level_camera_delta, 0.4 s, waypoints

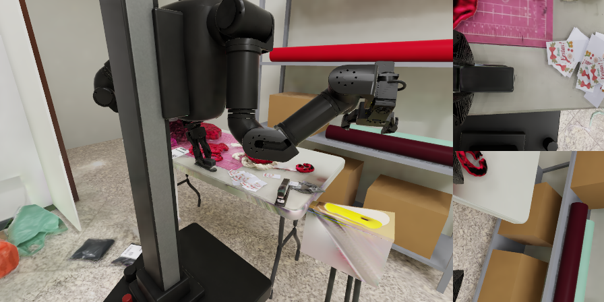R 471 221 752, 35 59 73, 90 0 -43, 92. L -98 438 987, 32 91 -28, -64 -1 -77, 28. Camera 468, 0 36 93, 100 0 0

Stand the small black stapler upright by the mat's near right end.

L501499500500500500519
